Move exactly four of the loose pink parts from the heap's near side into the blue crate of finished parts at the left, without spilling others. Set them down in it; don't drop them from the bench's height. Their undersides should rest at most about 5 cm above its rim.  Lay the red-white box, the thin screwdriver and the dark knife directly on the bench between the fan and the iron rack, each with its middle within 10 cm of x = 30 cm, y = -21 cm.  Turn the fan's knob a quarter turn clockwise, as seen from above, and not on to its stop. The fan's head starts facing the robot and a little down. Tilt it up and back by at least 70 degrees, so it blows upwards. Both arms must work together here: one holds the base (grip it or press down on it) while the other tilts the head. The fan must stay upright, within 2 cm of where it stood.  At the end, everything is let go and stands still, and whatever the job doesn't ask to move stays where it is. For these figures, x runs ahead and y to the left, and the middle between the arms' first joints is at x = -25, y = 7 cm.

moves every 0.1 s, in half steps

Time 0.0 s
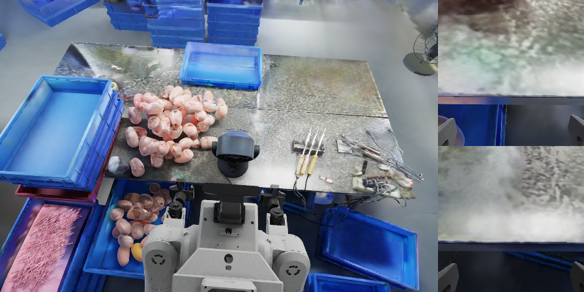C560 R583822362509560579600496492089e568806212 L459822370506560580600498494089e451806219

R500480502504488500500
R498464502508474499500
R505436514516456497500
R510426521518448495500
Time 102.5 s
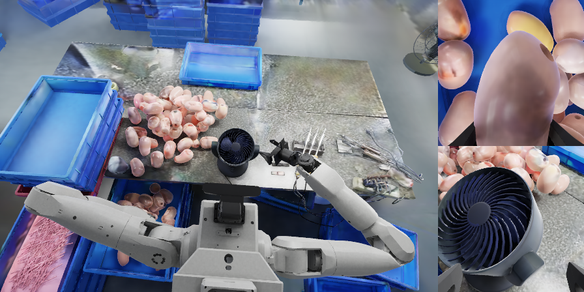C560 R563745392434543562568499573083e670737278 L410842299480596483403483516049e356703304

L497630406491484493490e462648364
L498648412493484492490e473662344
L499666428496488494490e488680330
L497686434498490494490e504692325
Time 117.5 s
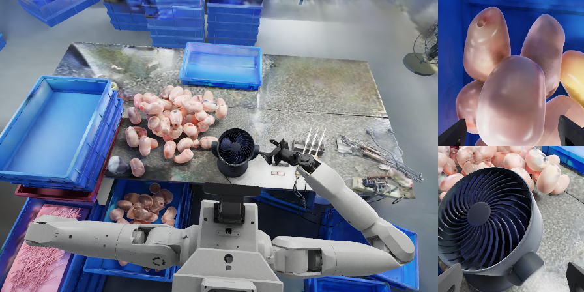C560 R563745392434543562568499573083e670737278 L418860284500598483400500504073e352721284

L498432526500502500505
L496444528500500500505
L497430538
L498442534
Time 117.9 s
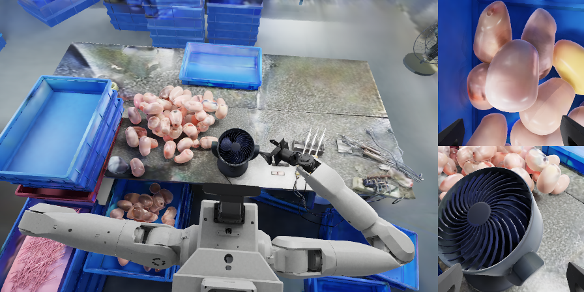C560 R563745392434543562568499573083e670737278 L418848289500598482400501504076e353708291

L499432546502502502505
L500420560502502502505
L500428558502502500506
L494446551e520430531
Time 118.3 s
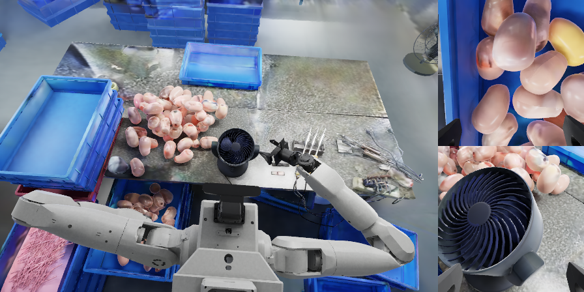C560 R563745392434543562568499573083e670737278 L419834300500599484400501505082e356694296

L494474525e511464519
L496492500
L499500492
L504500494
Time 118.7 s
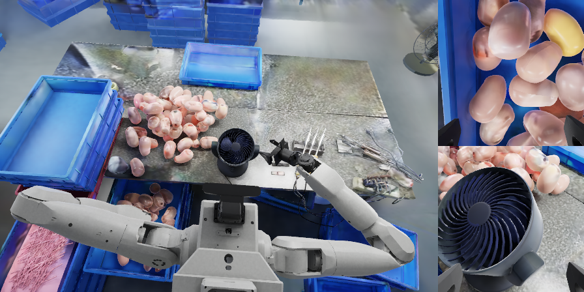C560 R563745392434543562568499573083e670737278 L418832302499599484400500505082e357690298

L502500496
L502500496
hold
hold
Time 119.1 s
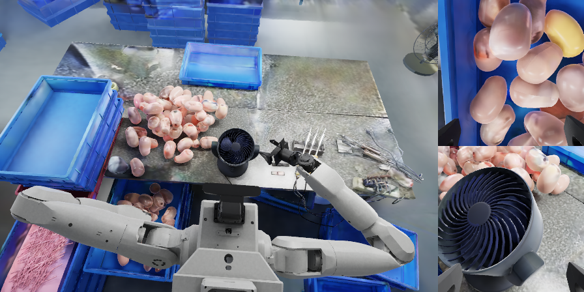C560 R563745392434543562568499573083e670737278 L419832302500599484400500505082e357690298

hold
hold
hold
hold
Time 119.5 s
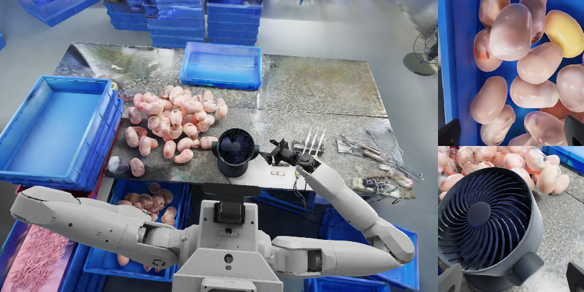C560 R563745392434543562568499573083e670737278 L419832302500599484400500505082e357690298

hold
hold
hold
hold
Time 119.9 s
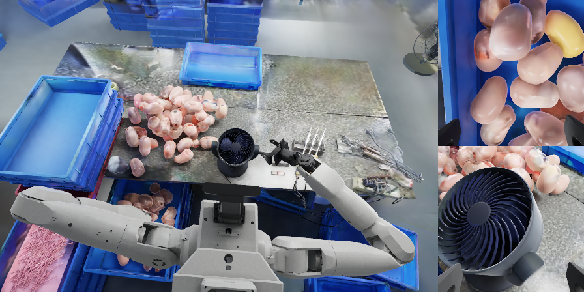C560 R563745392434543562568499573083e670737278 L419832302500599484400500505082e357690298

done
